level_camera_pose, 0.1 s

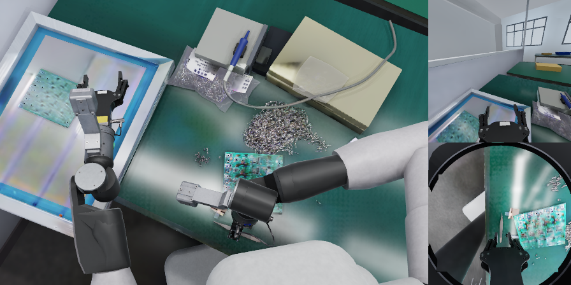R 53 1020 107, -4 100 -8, 37 9 92, 29. L -252 896 423, -9 24 97, 100 2 8, 70. Camera 1070, 0 96 29, 100 0 0
R513755277496600492537509592029 L437724356491524597600502508070

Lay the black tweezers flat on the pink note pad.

R514759275500600499540501591028
